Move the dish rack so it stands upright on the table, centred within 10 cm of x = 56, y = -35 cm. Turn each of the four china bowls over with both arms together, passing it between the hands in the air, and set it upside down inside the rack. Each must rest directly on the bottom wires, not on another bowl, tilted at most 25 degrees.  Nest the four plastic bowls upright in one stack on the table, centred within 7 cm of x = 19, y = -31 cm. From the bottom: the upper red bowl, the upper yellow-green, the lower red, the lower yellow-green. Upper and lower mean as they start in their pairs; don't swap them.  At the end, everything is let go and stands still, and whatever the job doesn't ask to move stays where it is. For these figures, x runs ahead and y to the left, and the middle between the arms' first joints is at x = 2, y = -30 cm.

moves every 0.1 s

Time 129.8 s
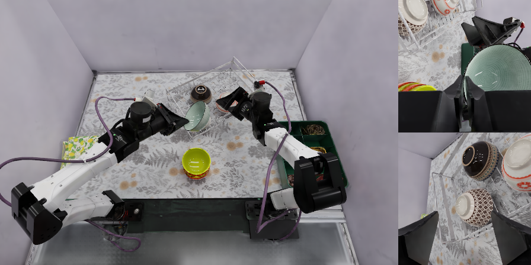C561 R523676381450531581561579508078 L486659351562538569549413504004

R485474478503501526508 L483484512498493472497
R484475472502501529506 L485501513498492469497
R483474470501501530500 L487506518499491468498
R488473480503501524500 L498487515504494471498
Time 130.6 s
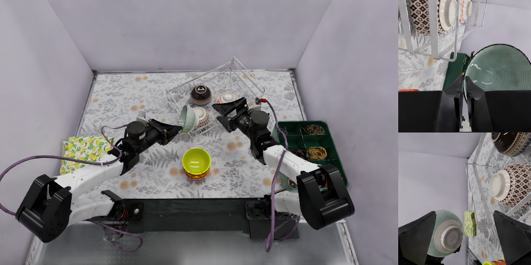C561 R515671368443513581523597500084 L479681355561530573516405526004

R493474481503504524500 L511466514510494477498
R494478482502504522500 L512459513512495479498
R495479485502504521500 L509461511512496483497
R496479489502504519500 L505464509510497487497
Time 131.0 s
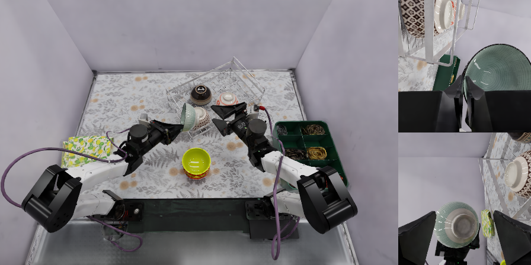C561 R512668364444505583506600498084 L481680357561523576505403525004

R495481489503504518500 L503465507510498489497
R497483490502503516500 L503468506509498491497
R499486492502503513500 L503470505509498491497
R499490494502503512500 L503471505508499492497
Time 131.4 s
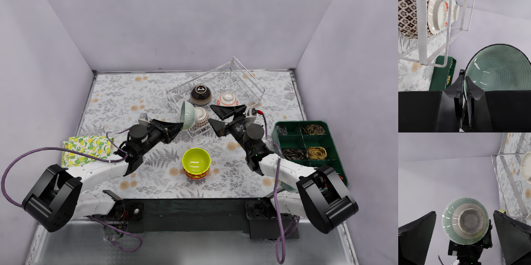C561 R509664362446498584493600498084 L481678358560519577502403523004

R497493495501503511500 L503473505508499493497
R494495496501502511500 L502478504507499494497
R497496496501502509500 L502482503506500496497
R501495497502502507500 L502486503504500497497
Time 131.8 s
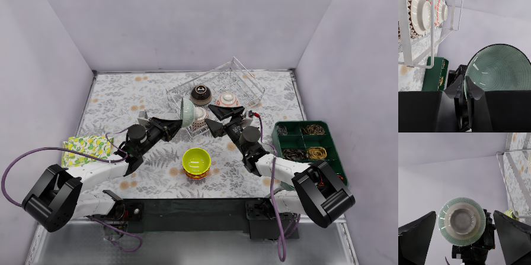C561 R507664362447495585486599497084 L482673358560512579497402518004

R503494496502502505500 L502492502
R503495496502501503500 L502496502
R502497495 L502497501
R502498495 L501497501
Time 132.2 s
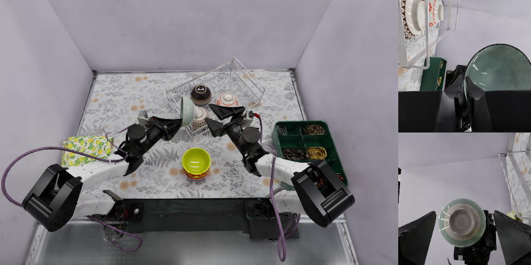C561 R507663362449494586484599497084 L482672359560511579496401517004

R502498495 L501498501
R501497496
R501495498
R501495499 L500503500
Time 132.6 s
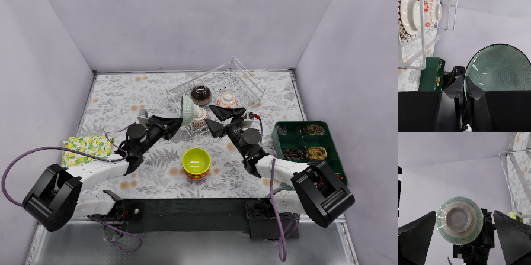C561 R508663361449493585483599498084 L482671359561510579495401516004

R501496499 L500503499
L500503500
L500503500
R500502501 L500502500
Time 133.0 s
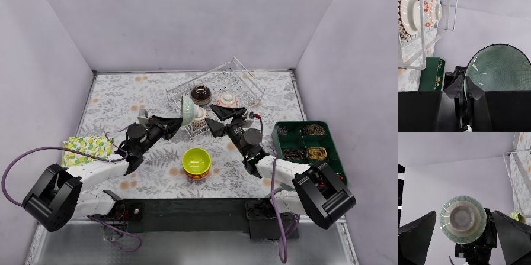C561 R508662361449491585482598499084 L482671359561510579495401516004

R500503501 L499502500
R500503501 L499502500
R500503501 L499502500
R500503501
R499503500
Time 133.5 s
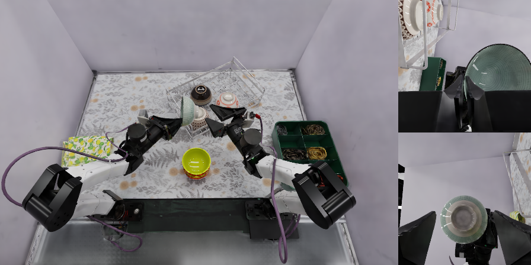C561 R508662361449491585482598499084 L482672359561511579496402517004

R499502500
R499502500
R500502501
R500503501
R500502501
R499502500
R499502500
R493498500500499500500
R487495500500498500500
R487494499
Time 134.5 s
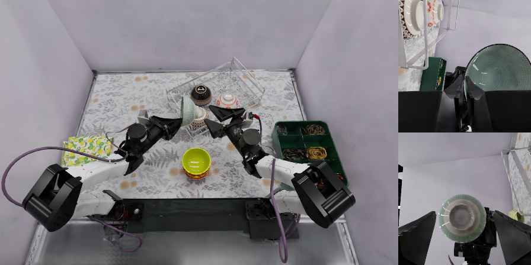C561 R506663360447493585483599498084 L482672359561511579496402517004

R486490501501498500500
R487485502
R488485503503499501500
R488487503
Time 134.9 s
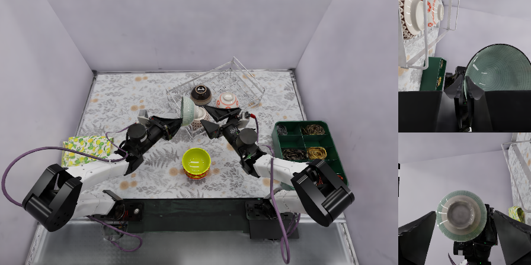C561 R503663359445493583483599497084 L482672359561511579496402517004

R489489503
R490488503
R489487502503500501500
R490488503503500501500
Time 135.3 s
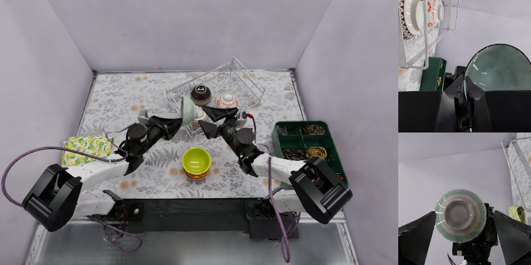C561 R501663359445494583484599496084 L482672359561511579496402517004

R489488503
R492488503503500501500
R494486503503501501500
R497486503504501501500
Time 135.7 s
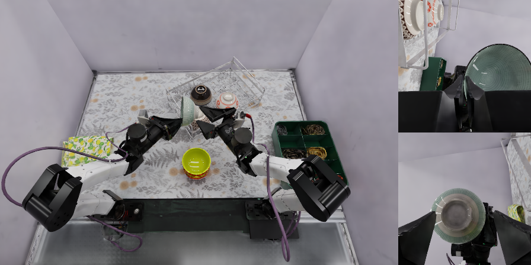C561 R499663359444494583484599496084 L482672359561511579496402517004

R497487503504501501500
R497487503504501501500
R497487503503501501500
R497488502503501501500
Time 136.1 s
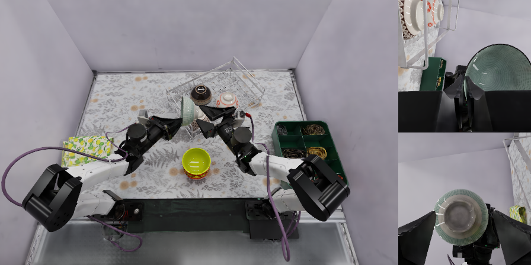C561 R498661360445493583483598497084 L482672359561511579496402517004

R498491501
R500497500
hold
hold
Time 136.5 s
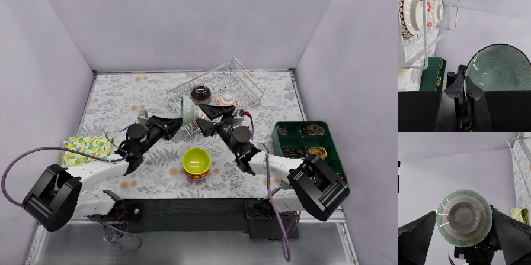C561 R498660360445492583483599499084 L482672359561511579496402517004

R500499499500500500460
R500500499500499500460
R500499499500499500460
R500500499500499500460
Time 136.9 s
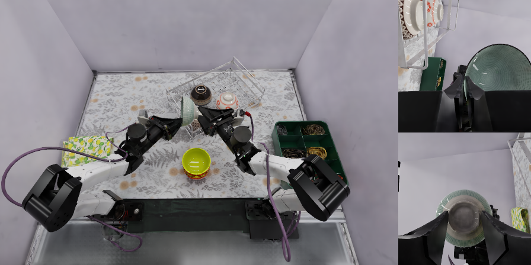C561 R498660360445492583483599499048 L482672359561511579496402517004

R500500500500500500460
R501500500500500500460
hold
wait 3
L500500500500500500531
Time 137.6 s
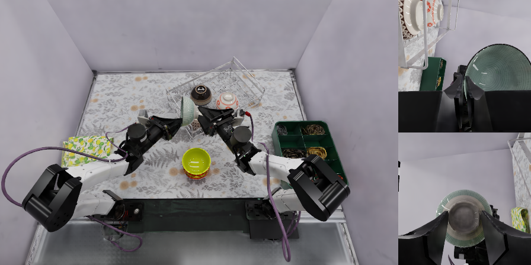C561 R498660360445492583483599499048 L482672359561511579496402517005

L500500500500500500531
L500501500500500500527
R500493499502500502490 L501506500
R500493499502500503490 L501507500
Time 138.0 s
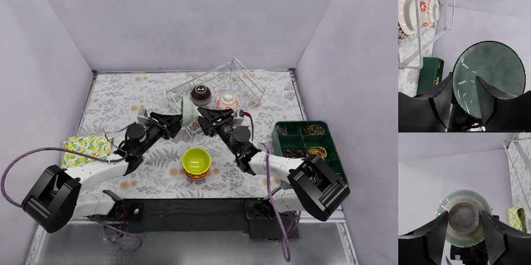C561 R498662360445494583485599497048 L482670359561509579495401515034

R500493499502500502490 L501507500
R501493499502500502490 L500507501
R511495503 L492506494
R520497505502500500490 L483504488
R525498515503499493490 L473503482500502506500
R526503522502500484490 L463506478500504511500
R521510529500499476490 L465514480501507519500
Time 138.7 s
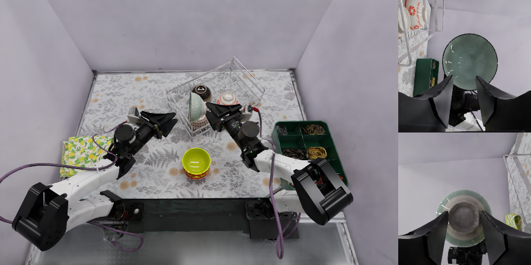C561 R507661366447495585491600500048 L473661356559502580494400507034

R512508532500497473490 L473528482499510526500
R509503533501496472490 L481538484497513530507
R509506534500496471490 L484536486497514531507
R509515536498497469490 L483525487500515530510
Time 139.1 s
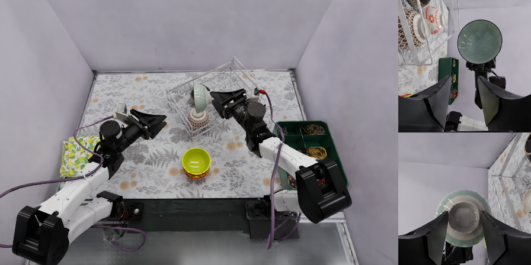C561 R512657377448503585515599505048 L465664355562513577517402503041

R510521537496497469490 L483519486502515530506
R511522537496497469490 L482519486502516530509
R512520537496498469490 L481521485501516529506
R513518537497498469490 L480522485501515529509
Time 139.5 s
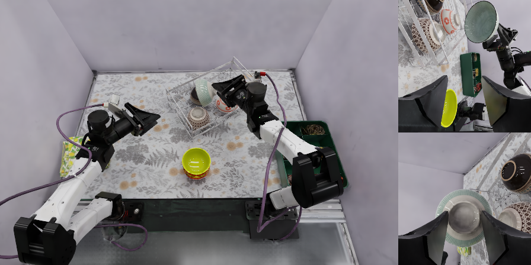C561 R515659389451518585541591505048 L458662354564523573541409493051

R514516536498498469490 L480524485500515529506
R516517536498499469490 L480524486500515528509
R518517537497499469490 L479523487500515528506
R519517537497500469490 L478522487500515528509
